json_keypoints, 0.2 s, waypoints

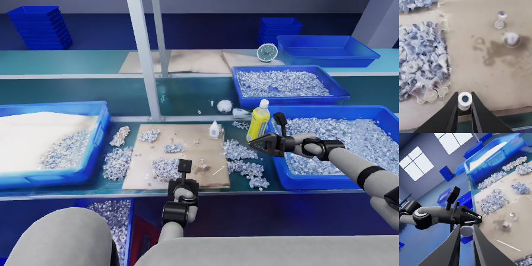R 515 -131 182, 0 100 0, 82 0 -57, 13. L 461 101 28, 77 -8 -63, -11 -99 -2, 13. Base. Camera 65 60 691, 70 -1 -71, -1 -100 1
{"right": {"points": [514.6, -251.1, 182.3, 501.1, -131.1, 191.4, 528.0, -131.2, 172.8]}, "left": {"points": [368.0, 109.8, 103.5, 458.8, 84.4, 27.4, 462.5, 117.0, 28.0]}, "base": [0.0, 0.0, 0.000]}

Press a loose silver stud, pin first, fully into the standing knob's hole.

{"right": {"points": [514.7, -251.1, 182.5, 506.3, -131.1, 187.8, 522.8, -131.2, 176.5]}, "left": {"points": [385.0, 109.2, 116.9, 463.6, 84.5, 28.5, 468.3, 112.4, 29.4]}}
